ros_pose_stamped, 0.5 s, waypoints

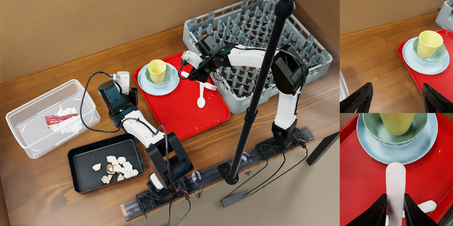R 387 -44 117, 38 38 -84, 69 -72 -1, 18. L 372 244 210, 78 -36 -51, -41 -91 1, 59. Camera -374 388 1282, 47 -20 -86, -41 -91 0
right_pose: {position: {x: 0.3871, y: -0.0439, z: 0.1168}, orientation: {x: -0.891, y: -0.358, z: -0.259, w: 0.107}}
right_gripper: {position: 0.0178}
left_pose: {position: {x: 0.3719, y: 0.2443, z: 0.2097}, orientation: {x: 0.851, y: -0.180, z: 0.481, w: 0.109}}
left_gripper: {position: 0.0588}

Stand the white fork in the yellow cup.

right_pose: {position: {x: 0.4496, y: 0.0177, z: 0.1954}, orientation: {x: -0.813, y: -0.288, z: -0.483, w: 0.152}}
right_gripper: {position: 0.0000}
left_pose: {position: {x: 0.3719, y: 0.2442, z: 0.2098}, orientation: {x: 0.850, y: -0.181, z: 0.482, w: 0.110}}
left_gripper: {position: 0.0596}
